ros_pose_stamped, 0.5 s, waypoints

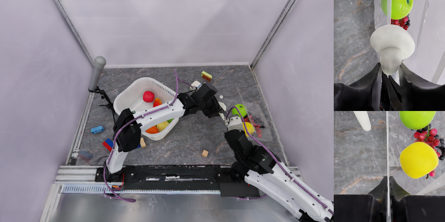R 172 -290 122, 82 -15 -55, 9 -92 38, 2. L 265 -220 180, 33 -69 -65, 12 -65 75, 23. Camera -112 15 853, 50 3 -87, 1 -100 -3
right_pose: {position: {x: 0.1718, y: -0.2902, z: 0.1221}, orientation: {x: 0.870, y: 0.129, z: 0.451, w: 0.151}}
right_gripper: {position: 0.0020}
left_pose: {position: {x: 0.2654, y: -0.2196, z: 0.1799}, orientation: {x: 0.899, y: 0.125, z: 0.130, w: 0.400}}
left_gripper: {position: 0.0228}

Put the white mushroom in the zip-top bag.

right_pose: {position: {x: 0.1718, y: -0.2902, z: 0.1220}, orientation: {x: 0.871, y: 0.128, z: 0.450, w: 0.151}}
right_gripper: {position: 0.0000}
left_pose: {position: {x: 0.2651, y: -0.2252, z: 0.2206}, orientation: {x: 0.875, y: 0.130, z: 0.146, w: 0.443}}
left_gripper: {position: 0.0000}
